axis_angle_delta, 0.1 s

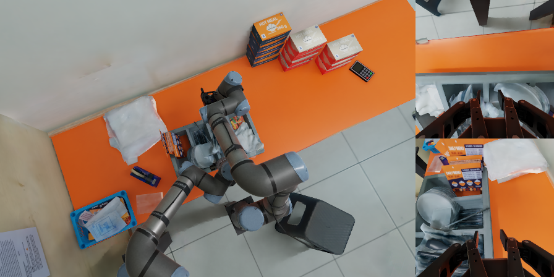R 574 -336 152, -8 47 -88, 99 -7 -13, 48. L 311 -298 127, 26 -2 -97, 8 100 0, 38. Camera 181 -168 1485, 20 -8 -98, -41 -91 0

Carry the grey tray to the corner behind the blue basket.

right position: -0.1 1.5 -2.2; rotation: 0.62 0.77 0.15 0.2; gripper: 4.9
left position: 0.4 -0.6 -1.8; rotation: -0.23 -0.79 0.58 0.1; gripper: 3.9
